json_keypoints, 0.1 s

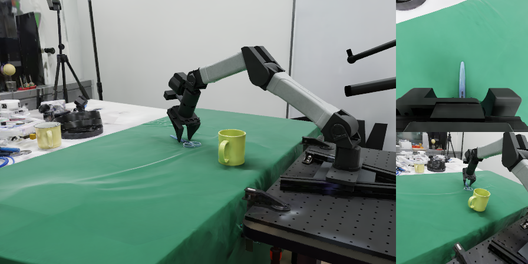R 577 -106 16, 47 -23 -86, -43 -90 1, 42. Camera -94 948 383, 49 -83 -26, -86 -50 0
{"arm": {"points": [521.5, -78.8, 118.8, 590.8, -77.7, 16.0, 564.1, -134.1, 16.3]}}

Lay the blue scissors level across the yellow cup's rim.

{"arm": {"points": [520.5, -78.3, 117.9, 580.7, -96.3, 15.2, 572.2, -114.4, 15.3]}}
